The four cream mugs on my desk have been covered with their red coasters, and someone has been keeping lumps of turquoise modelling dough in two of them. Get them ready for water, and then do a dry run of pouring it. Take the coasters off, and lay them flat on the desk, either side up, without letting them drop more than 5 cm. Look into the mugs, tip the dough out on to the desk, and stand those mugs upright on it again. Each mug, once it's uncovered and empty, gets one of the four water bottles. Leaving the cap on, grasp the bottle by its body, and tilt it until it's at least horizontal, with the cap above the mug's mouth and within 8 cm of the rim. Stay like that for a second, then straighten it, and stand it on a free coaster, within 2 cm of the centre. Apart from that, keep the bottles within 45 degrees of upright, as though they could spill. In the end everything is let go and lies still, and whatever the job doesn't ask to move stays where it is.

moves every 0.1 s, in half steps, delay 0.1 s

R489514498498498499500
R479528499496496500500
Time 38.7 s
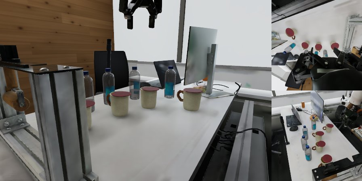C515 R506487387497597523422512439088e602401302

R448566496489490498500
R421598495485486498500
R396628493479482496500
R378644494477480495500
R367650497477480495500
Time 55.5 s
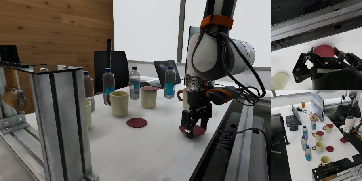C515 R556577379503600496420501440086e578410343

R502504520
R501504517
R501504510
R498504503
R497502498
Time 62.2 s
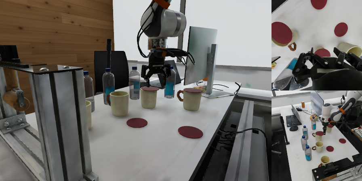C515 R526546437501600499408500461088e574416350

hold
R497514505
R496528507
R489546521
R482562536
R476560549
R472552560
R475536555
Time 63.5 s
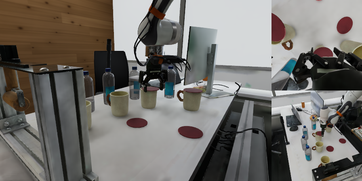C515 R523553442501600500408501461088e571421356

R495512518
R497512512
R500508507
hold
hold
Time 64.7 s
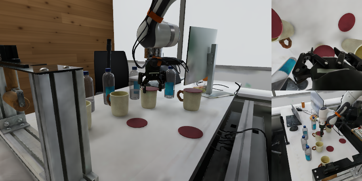C515 R523555445500600500408500460088e570423358

R502496497
R502496497
R502496497
R502496497
R502498497
R502500497
R502502497
R502502497
R502502497500500500486
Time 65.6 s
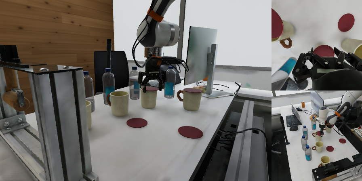C515 R523555445500600500408500460088e570423358

R501500498502500501486
R500500500502500501489
R500500500502500501490
R499500502502500501490
R498500503
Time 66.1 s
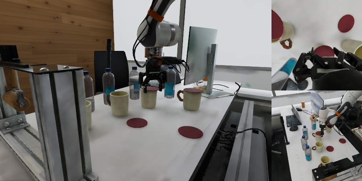C515 R523555444501600499408500460085e570423358

R497500505
R498500503
hold
R501484498
R504468493
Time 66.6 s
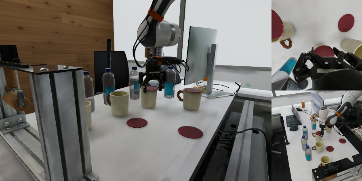C515 R523555445500600500408500460085e571421356

R524442466
R543424435
R571440398499502497490
R591460371499504497490
R599510373499514497490
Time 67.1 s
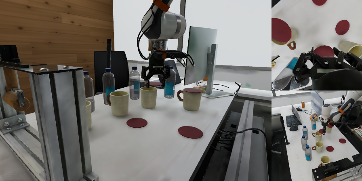C515 R529546436500600501408500461085e575415350

R599552388502522497490
R593600424501538498490
R585636454501550498490
R564638481498546499490
R544634502498538499490
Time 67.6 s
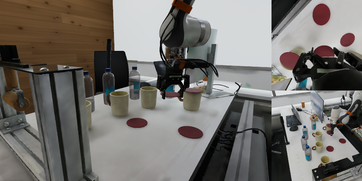C515 R546561419500600501402500480085e579411345

R520610513498526499490
R505588518499516497490
R494562520501508498490
R491544522
R488528523
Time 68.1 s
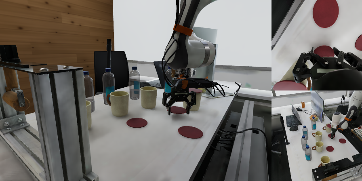C515 R550575418500600500401500489085e575417354

R487520520
R487516520
R488514519
R488514519
R490514515
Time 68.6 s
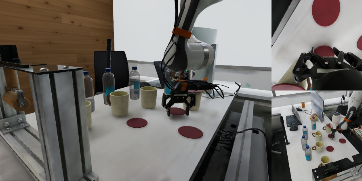C515 R549576419500600501400500490085e574419356

R494512510
R497508505
hold
hold
R500494496
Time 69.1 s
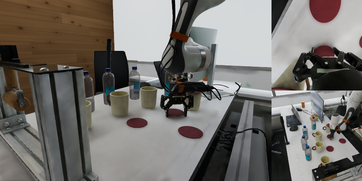C515 R548578421500600501400500491085e573421358

R500494496
R500494496
R500494496
R502494497
R503494495
R505494496
R505494496
R505494496
R505496496
R505496496
R503498495
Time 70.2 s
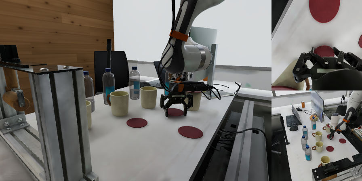C515 R548578421500600500400500491085e573421357

R502500497
hold
hold
hold
hold
R500500500500500500514
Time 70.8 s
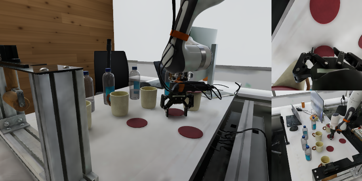C515 R548578421500600500400500491085e573420357

hold
R501484498
R502468497500502500500
R507428474498510499500
R512392451498518499500
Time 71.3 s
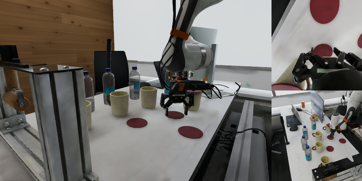C515 R548576421500600500400500492088e574419355

R526370441498526499500
R538360436498530499500
R567370469501530498500
R592382504501530498500
R606414550503524499500
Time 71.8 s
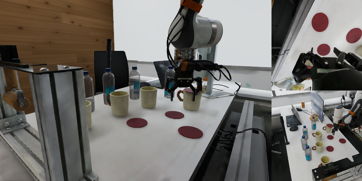C515 R555553414501600499401501510088e584407338

R608442584503516499500
R585474587503508499500
R562496582
R530508557
R510516540
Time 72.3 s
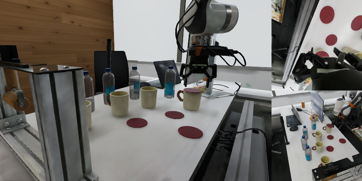C515 R571544425500600501402500519088e590404334

R501518529
R499516523
R499512523
R498510522
R499508521
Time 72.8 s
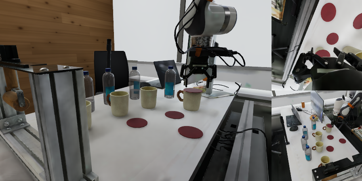C515 R571545426500600501402500518088e589405336

R500508514
R500506507
hold
hold
R499496497
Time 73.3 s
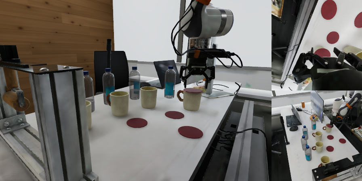C515 R571547429501600500401501517088e588406338

R499494497
R499494497
R500496496
R500496496
R500496496
R500496496
R500496496
R500496496
R500498496
R500500496
R500500496
R502502497
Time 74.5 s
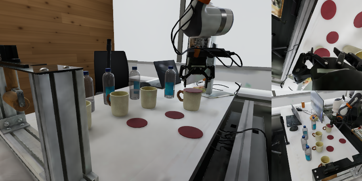C515 R570546429500600500401500517088e588406338

hold
hold
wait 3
R500514504
R500528507
R503548521
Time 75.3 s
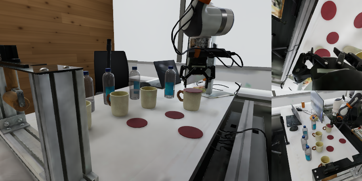C515 R571546428500600500402500518088e588406339

R505564536
R507562552
R507552564
R502536558
R498524548
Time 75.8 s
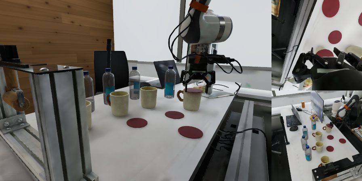C515 R573553431500600500402500519088e586409344

R495518535
R494516525
R493514522
R494514520
R497514519
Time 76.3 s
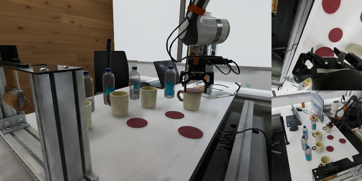C515 R572554434500600500402500518088e585411347

R498512515
R499508509
R500502504
hold
R501496498
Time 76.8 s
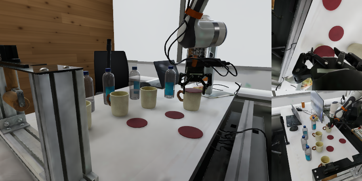C515 R572556436501600500402501517088e584412349

R499496497
R500496496
R500496496
R500496496
R500496496
R500496496
R500496496
R500496496
R500496496
R500496496
R502498494
R502500494
R500500496
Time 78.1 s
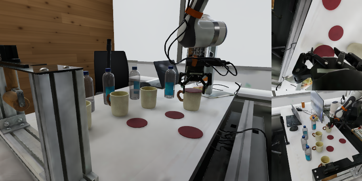C515 R572555436500600501402500517088e584412349

hold
R500500500499500502486
R500500500500500500486
R500500500500500500489
R501504498498500499490
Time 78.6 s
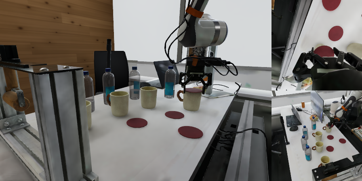C515 R572555436500600500402500518085e585411347

R500502500498500499490
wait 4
R499484497
R502466494500498500490
R506436461500488500490
R510412428502478501490
R517424395503462499490
R521446369504450500490
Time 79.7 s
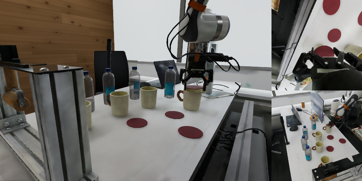C515 R572549432500600500401500512085e587409343

R521502362503432499490
R518550367501418498490
R513600390503416499490
R509634411501420498490
R503642443501444498490
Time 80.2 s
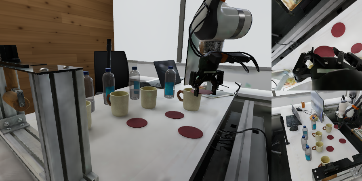C515 R575554408499600499407499464085e591404333

R501642472501464498490
R500620496502482497490
R504598509504490498490
R505568518
R504546524
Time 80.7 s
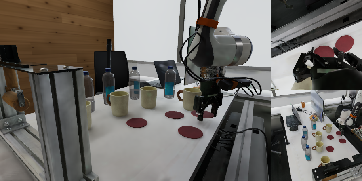C515 R575574401500600498413499450085e584411346

R504528524
R502516523
R500510519
R501506517
R501506517
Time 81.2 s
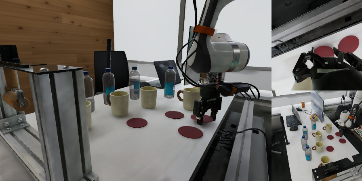C515 R575577403500600499414499450085e583413351

R501506513
R502506508
R501506506
hold
hold
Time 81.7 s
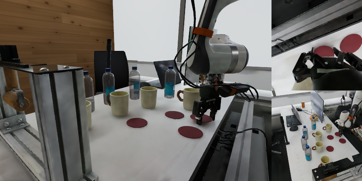C515 R575578405500600500414500450085e583414352

hold
hold
hold
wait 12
R499496497500500500514
R499496497
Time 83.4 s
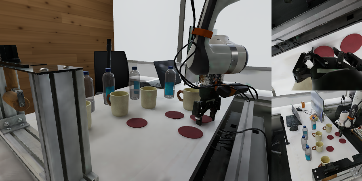C515 R575578405500600500414500450085e583414352

R497480501
R494466501
R473428509497502501500
R453394515
R425368529494502501500
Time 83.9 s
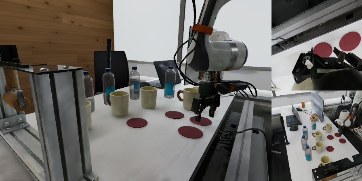C515 R573572407499600500413500450088e584411347

R406352537494504501500
R398352542494504501500
R400358546494506498500
R402366547495506497500
R403372550494506494500
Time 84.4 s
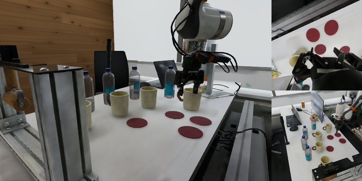C515 R555547414495600499413495451088e588404333

R403374550495506492500
R401376549495506490500
R401376549497506489500
R400374550499506487500
R400374550500508488500
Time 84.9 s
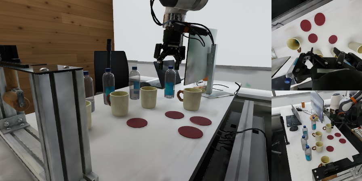C515 R533519423494600497412494453088e588403328

R401376551501508487500
R400380553503510488500
R400384558505512489500
R397386558506512490500
R396386560506512490500
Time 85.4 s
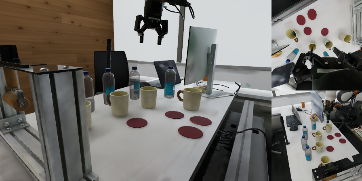C515 R513492429493600501411494455088e584404330

R399390559507512488500
R401392560507514488500
R421420554507512488500
R439446549506512490500
R466480540505510489500
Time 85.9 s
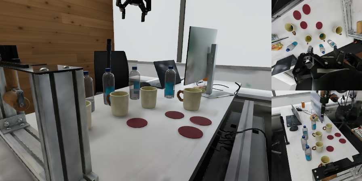C515 R496470434492600505409495458088e577407335

R484502533503510488500
R496512526501508487500
R501516522500508488500
R503514518500506488500
R503512518502506489500
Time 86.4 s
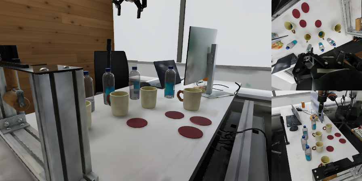C515 R494469436494600505409496460088e574410338

R500512514501506491500
R498508511502504494500
R498504506
hold
R503498499
